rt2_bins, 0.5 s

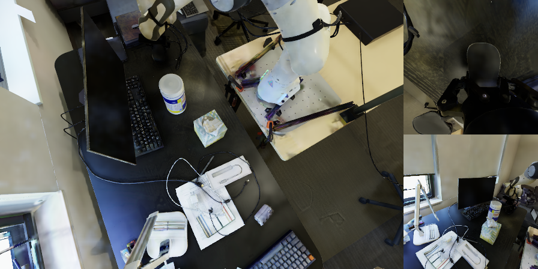R 388 -552 21, 1 -1 -100, 83 -56 2, 68. Camera 562 235 873, -16 -24 -96, -87 49 2

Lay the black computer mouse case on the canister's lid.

0 128 128 156 127 128 128 174
